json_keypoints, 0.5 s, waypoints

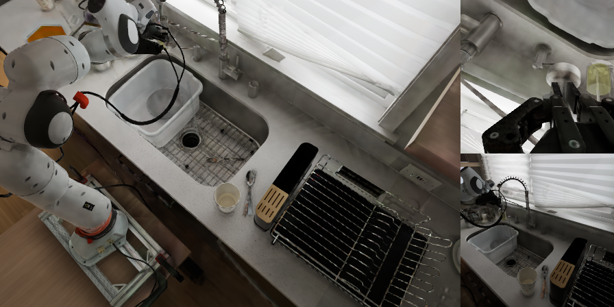R 621 271 223, 59 5 -81, -44 86 -26, 11. Camera 119 -528 1042, 33 30 -89, 67 -74 0
{"arm": {"points": [550.6, 264.7, 319.4, 628.0, 257.7, 226.7, 614.7, 284.0, 218.7]}}

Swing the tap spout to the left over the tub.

{"arm": {"points": [550.7, 263.4, 319.6, 628.2, 256.3, 227.1, 615.0, 282.5, 219.0]}}
